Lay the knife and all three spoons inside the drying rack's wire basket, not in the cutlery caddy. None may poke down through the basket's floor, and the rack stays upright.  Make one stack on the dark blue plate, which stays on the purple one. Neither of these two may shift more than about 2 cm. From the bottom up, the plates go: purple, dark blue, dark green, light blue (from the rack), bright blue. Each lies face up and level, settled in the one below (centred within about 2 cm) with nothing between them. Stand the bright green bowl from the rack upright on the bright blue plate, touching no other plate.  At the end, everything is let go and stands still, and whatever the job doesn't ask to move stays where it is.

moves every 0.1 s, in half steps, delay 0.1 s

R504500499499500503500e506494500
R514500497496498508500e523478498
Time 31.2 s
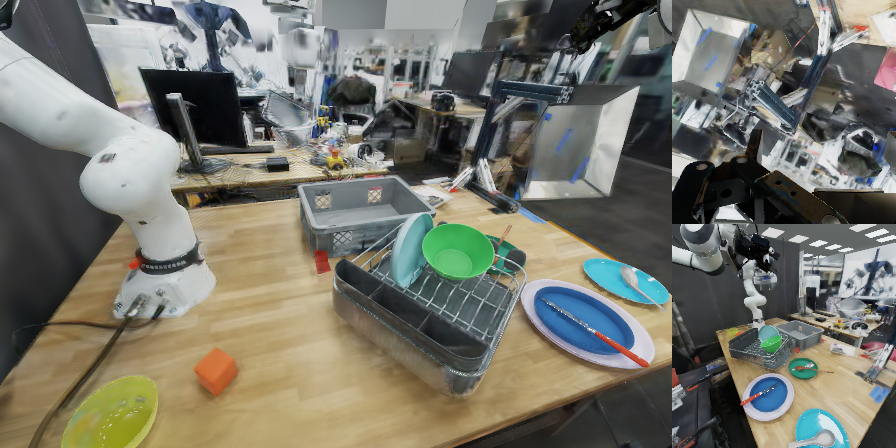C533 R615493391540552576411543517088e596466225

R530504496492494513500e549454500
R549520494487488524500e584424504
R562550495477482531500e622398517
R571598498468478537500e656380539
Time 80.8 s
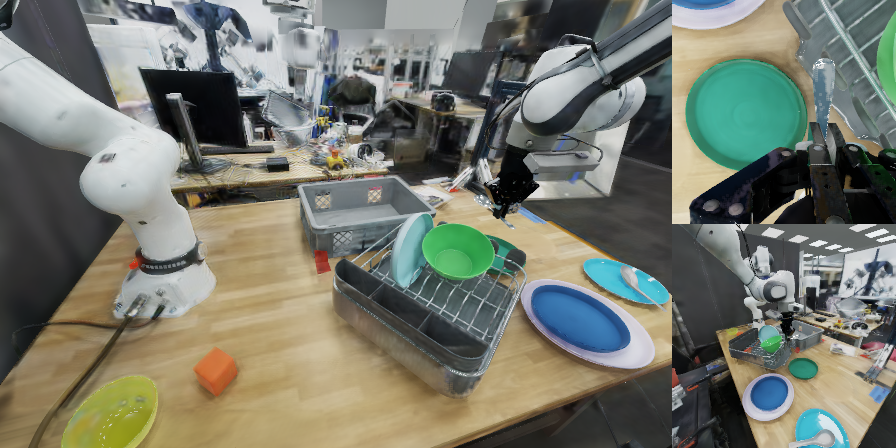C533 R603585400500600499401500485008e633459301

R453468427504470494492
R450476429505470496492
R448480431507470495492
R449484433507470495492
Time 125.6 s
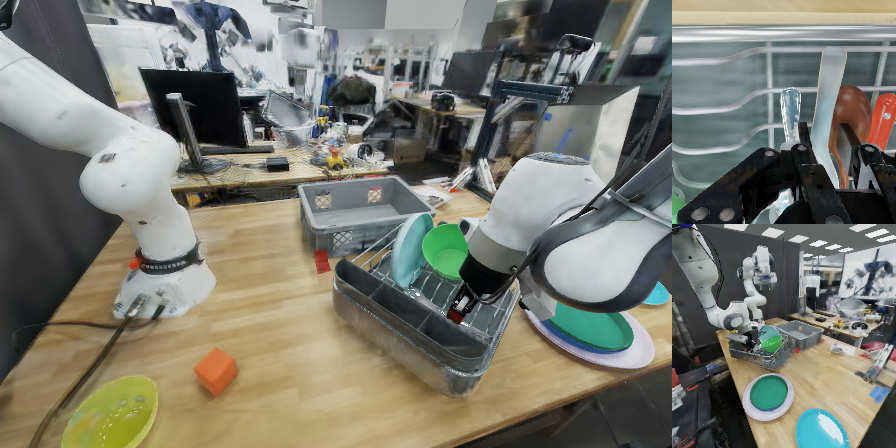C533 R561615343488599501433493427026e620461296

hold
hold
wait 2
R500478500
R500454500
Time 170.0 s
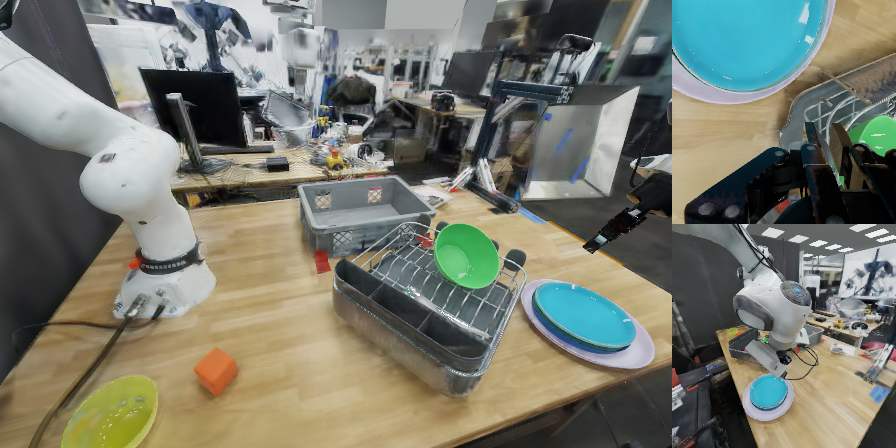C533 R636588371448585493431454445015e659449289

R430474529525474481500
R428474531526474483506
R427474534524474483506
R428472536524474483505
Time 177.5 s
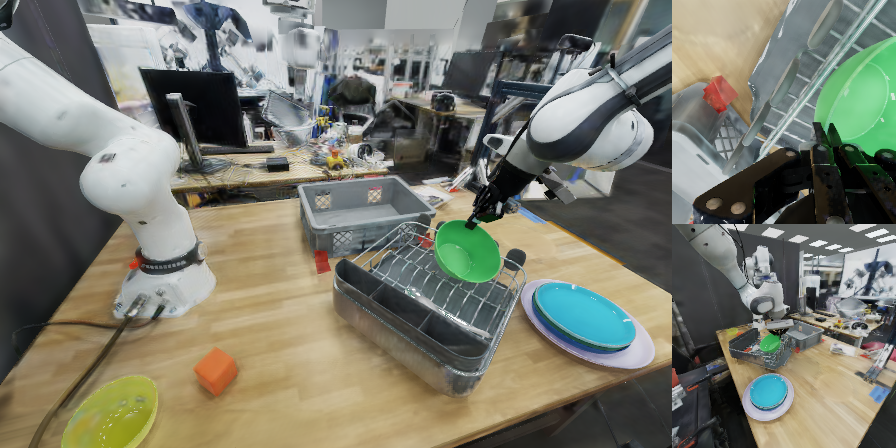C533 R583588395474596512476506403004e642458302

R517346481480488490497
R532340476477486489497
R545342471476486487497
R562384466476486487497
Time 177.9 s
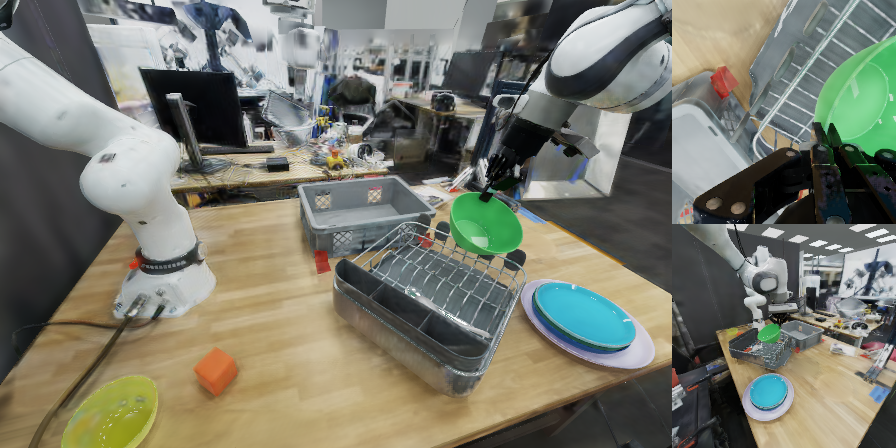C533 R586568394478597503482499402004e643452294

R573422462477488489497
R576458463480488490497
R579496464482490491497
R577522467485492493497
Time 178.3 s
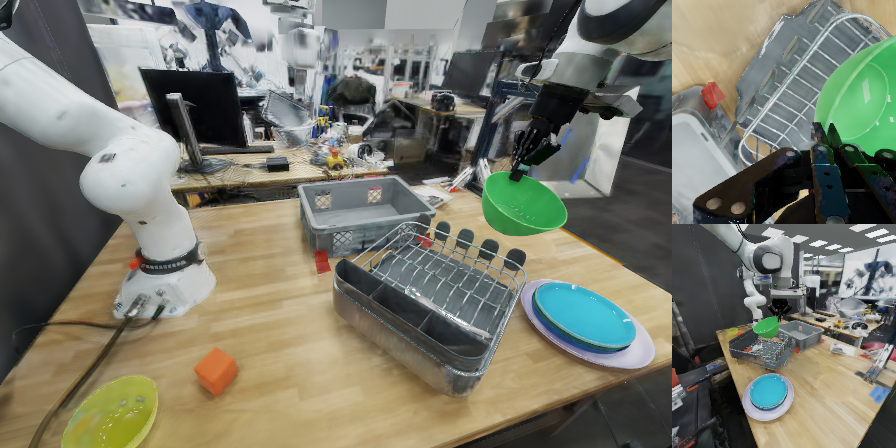C533 R597556391482598493488491401004e646448288

R575534465487494492497
R572548464484492491497
R572556462481490488497
R569558467478488486497
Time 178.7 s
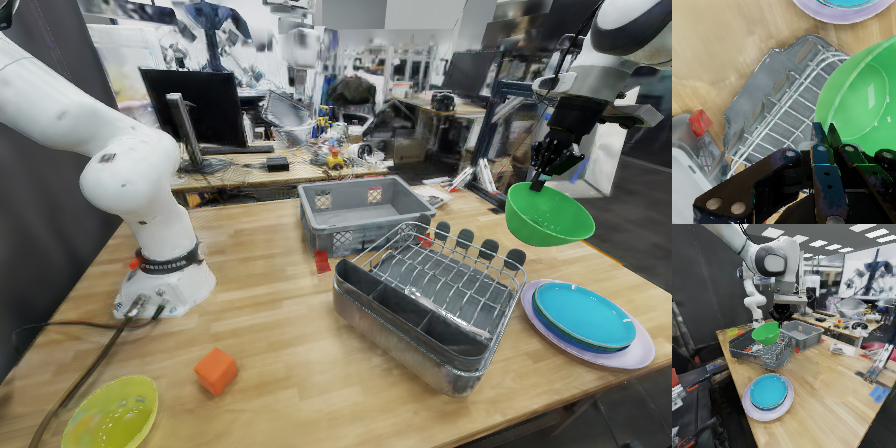C533 R608562388484598487491486401004e648449289

R568564470478488486497
R567566472481488488497
R566564477481488488497
R566564477481490488497
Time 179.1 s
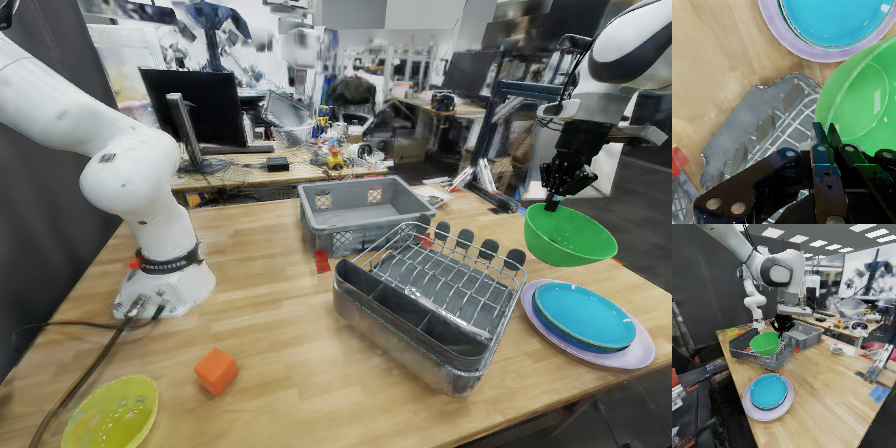C533 R618573384489597479496478403004e650451294

R566564477481490488497
R565562479483490487497
R565562479483490487497
R566562481483490487497
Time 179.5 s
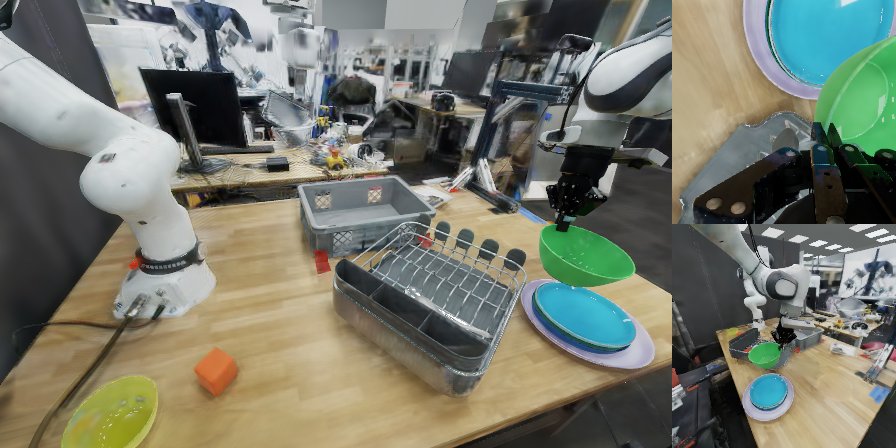C533 R627584380493596471500471404004e652455299

R564560484483490487497
R561564487483490489497
R555566489483490489497
R548562492483490489497
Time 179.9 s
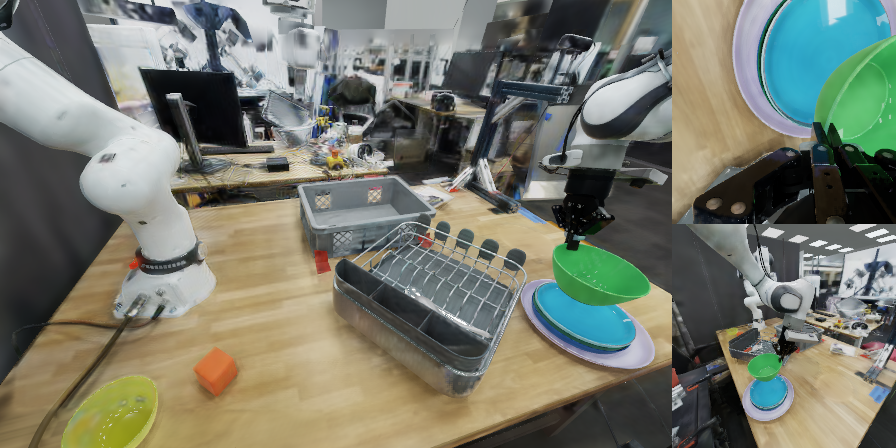C533 R636594377498594465503465406004e654460304

R537548496486492490497
R527540499490494491497
R522532501493496492497
R518526502495498491497
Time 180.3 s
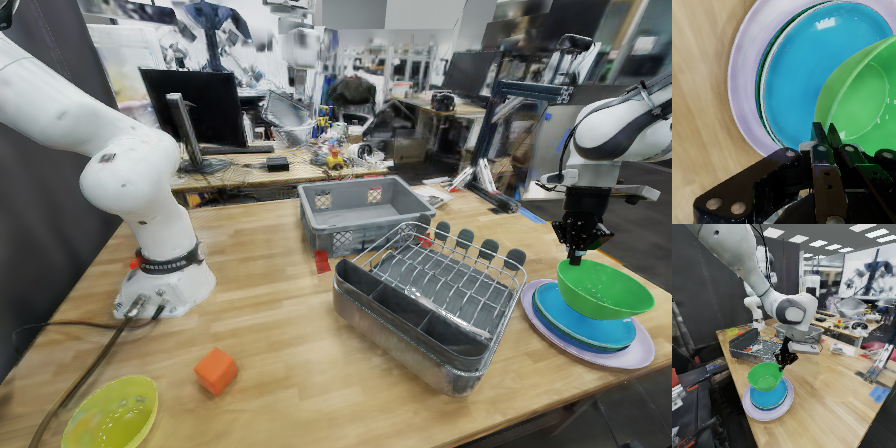C533 R640603376500592461505461408004e655464309

R517522505497498492497
R515520507497498492497
R513514506497498492497
R511514507499498492497
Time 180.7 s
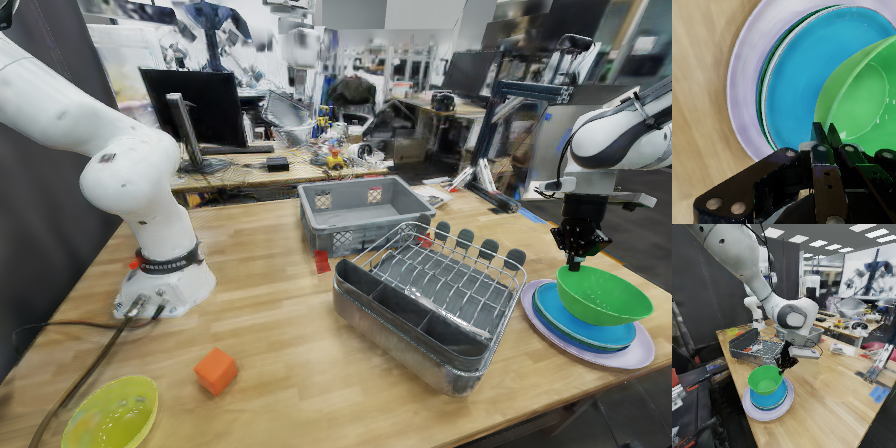C533 R641607375500591460505460409004e656467311

R511514507499498492497
R511516507499498492497
R511516507499498492497
R511512507499498492497
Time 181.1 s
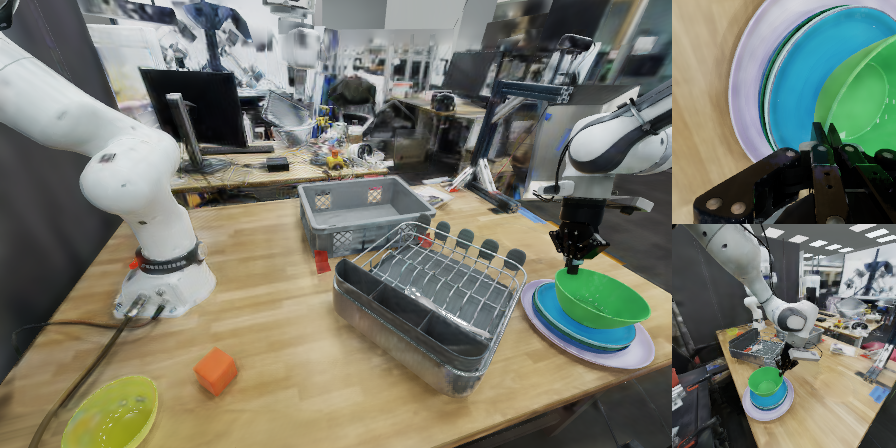C533 R641609375500591459506460409004e656468313

R511506507499498492497
R511502507499498492497
R511500507499498492497
R508500506497500492497
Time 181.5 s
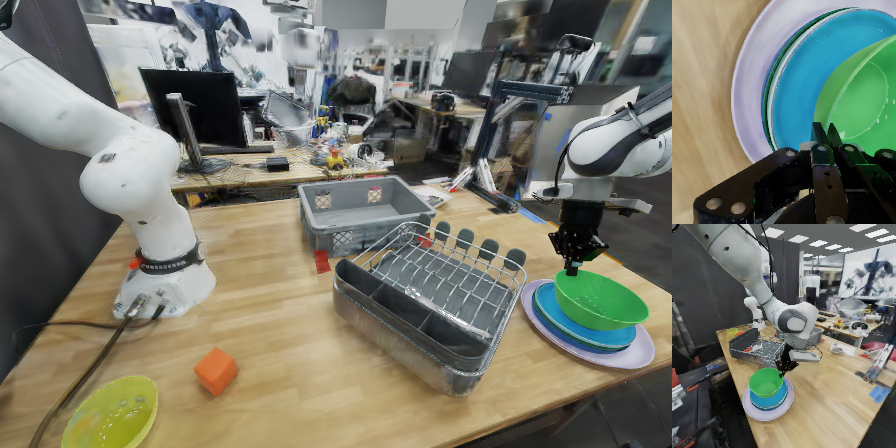C533 R642611375501592460506460409004e656469313

R503500503498500494497
R502498499498502494519
R501498497499502496519
R501498497497502499517
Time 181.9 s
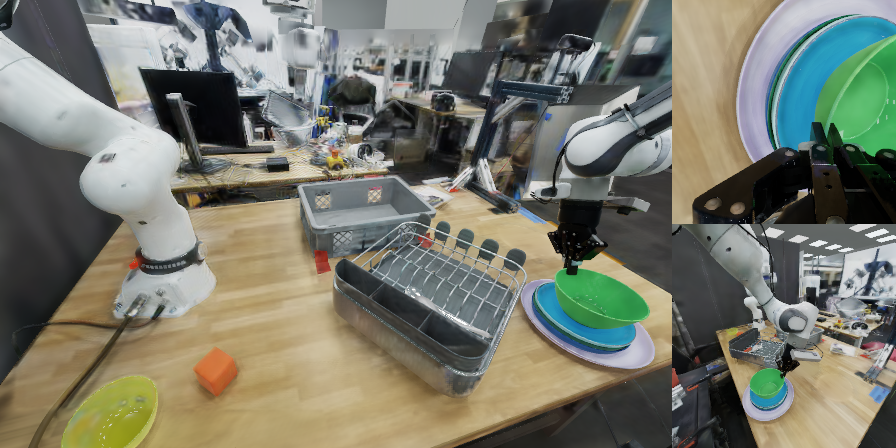C533 R643611376503592460506460409005e655469314

R501498496497502499508
hold
hold
hold
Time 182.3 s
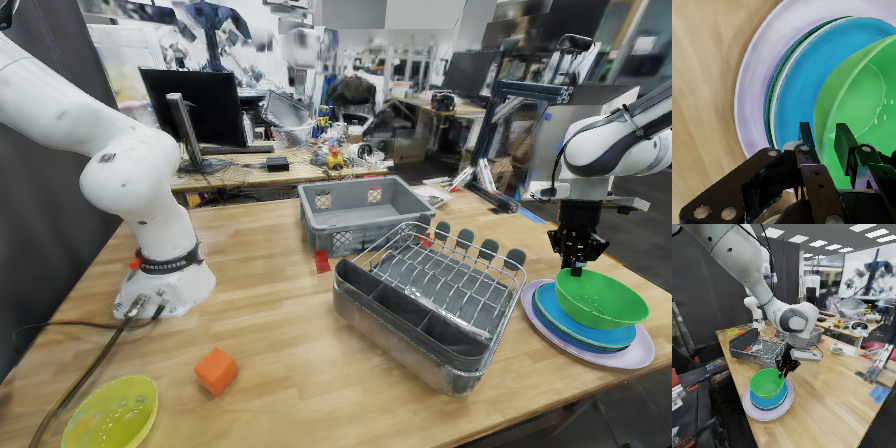C533 R643611376504591459505459409022e655470314

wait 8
R498482507
R496466514
R496442525501500502511
R496422531501500502511
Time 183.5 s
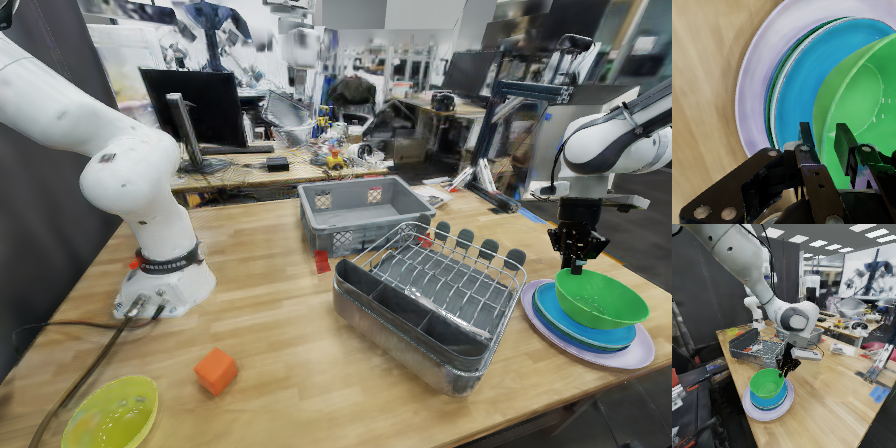C533 R643609377504591459504458409023e655469314

R495396527501500502530
R493380522501500502521
R493378509501500504536
R492382501502500506525
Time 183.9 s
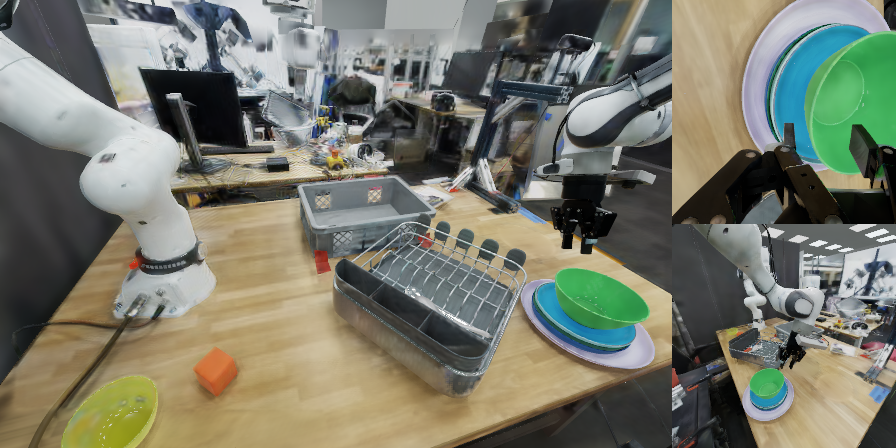C533 R643596382506591459504458409050e654466311

R492420494502500506516
R493454492500500506506
R492484490498500507500
R492500490498500507500
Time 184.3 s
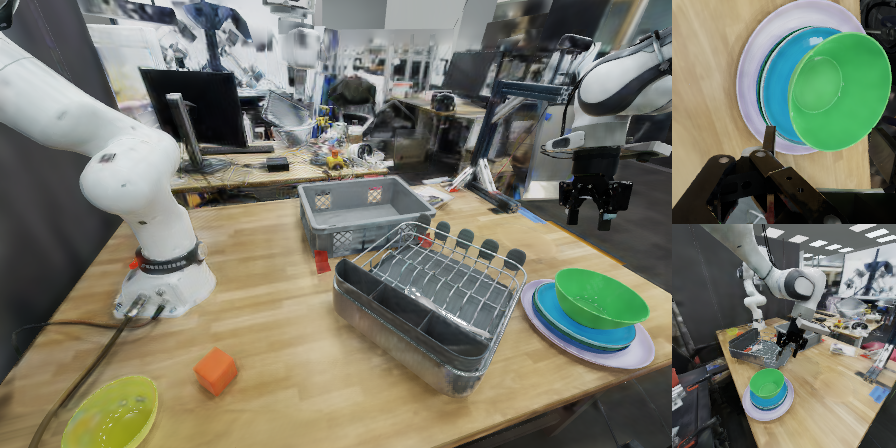C533 R643583383507591460503459409070e653461306

R493502492499500509500
R493502492501500508500
R495502493500500506500
R499502496
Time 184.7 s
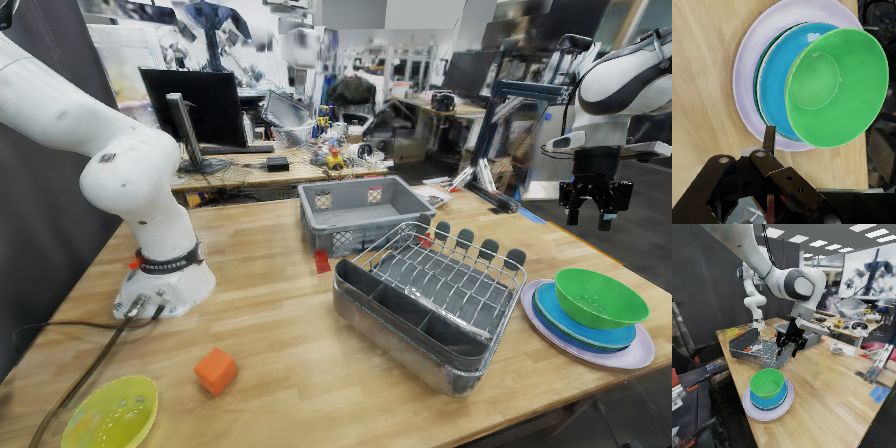C533 R642583382505591459504458409070e654461306

hold
hold
hold
hold
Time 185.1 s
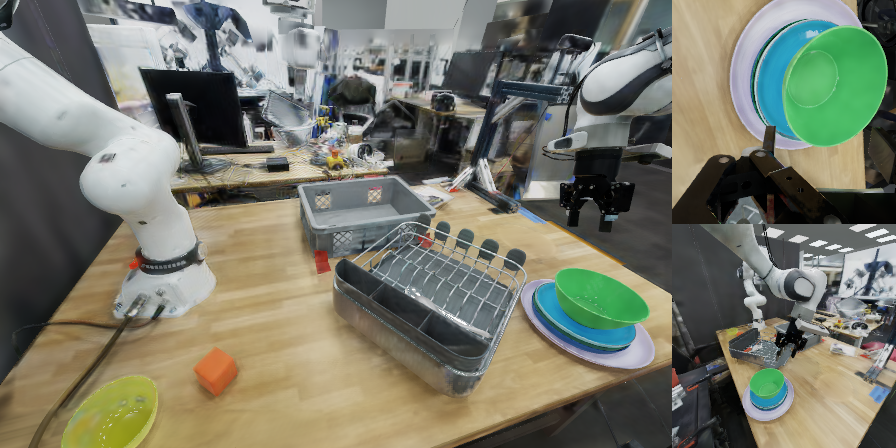C533 R642584381504591458504458409070e654461306

hold
hold
hold
hold
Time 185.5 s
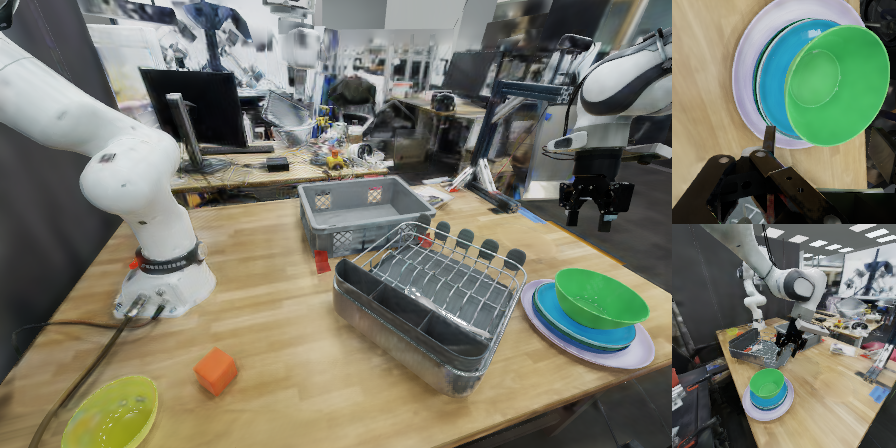C533 R642584382504591459505459409070e654461306

hold
hold
hold
hold
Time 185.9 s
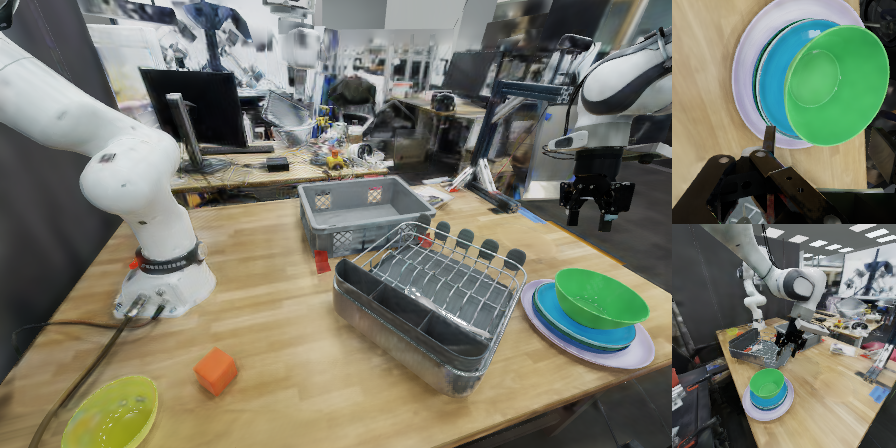C533 R642583382504591459505459409070e654460305

hold
hold
hold
hold
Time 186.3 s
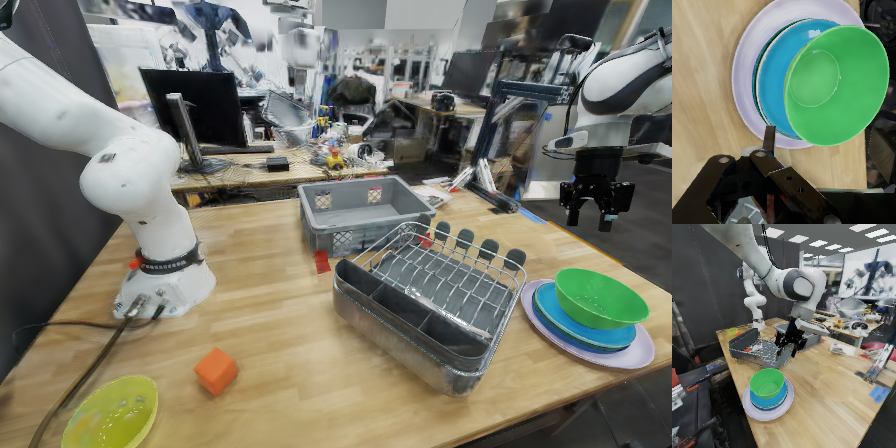C533 R642583381504591459505459409070e654460305

hold
hold
hold
hold
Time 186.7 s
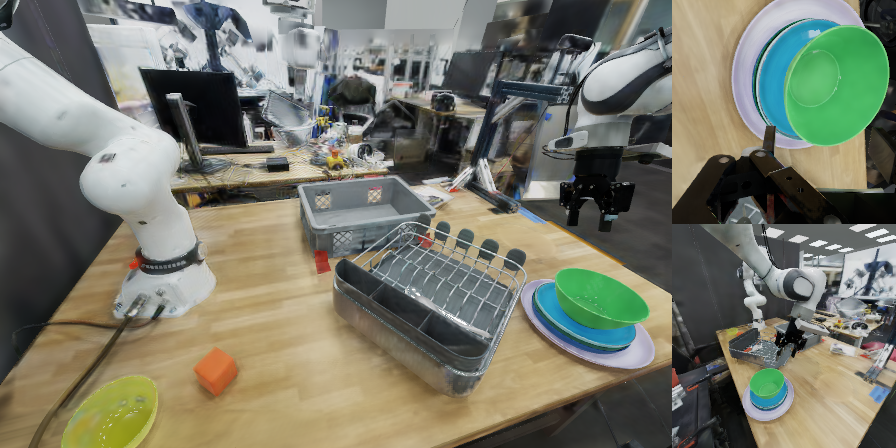C533 R642583381504591459505459409070e654460305

hold
hold
hold
hold
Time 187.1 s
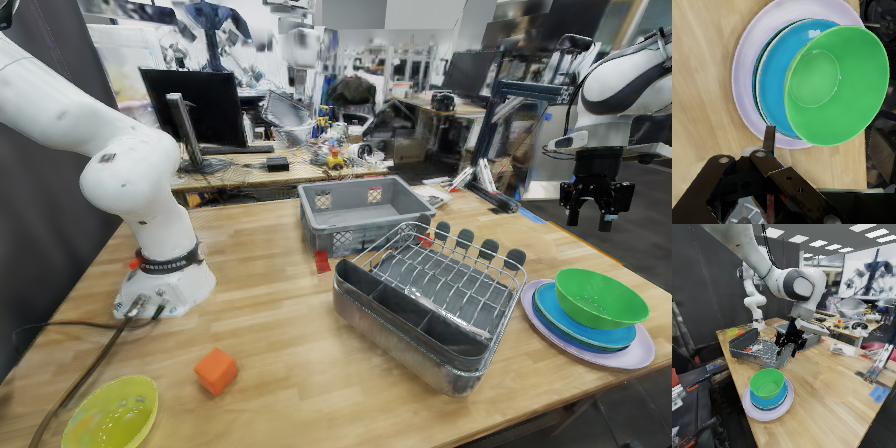C533 R642583381504591459505459409070e654460305

done
